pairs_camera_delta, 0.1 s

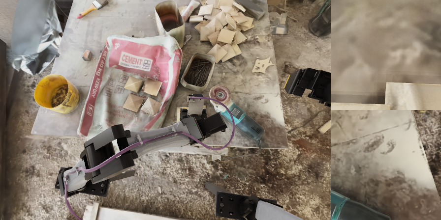R 384 -52 441, 21 -16 96, 94 32 -15, 93. L 112 0 720, 5 -45 89, 100 3 -5, 45. Camera 716, -6 -31 -95

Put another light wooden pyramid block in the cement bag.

R: position x=+0 y=+0 z=+0 grip=-1 | L: position x=-7 y=+56 z=-2 rotation rx=-5.1 ry=-0.5 rz=+1.5 grip=-1
